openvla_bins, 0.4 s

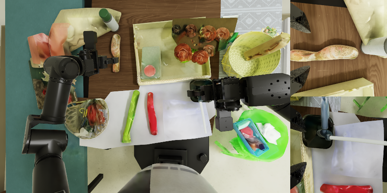R 239 -21 739, -6 -4 100, -99 12 -5, 72. L -194 -202 888, 16 -31 94, 99 6 -15, 76. Camera 934, -15 -2 -99

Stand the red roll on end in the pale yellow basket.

114 138 134 126 132 128 197 128 128 128 128 128 128 210
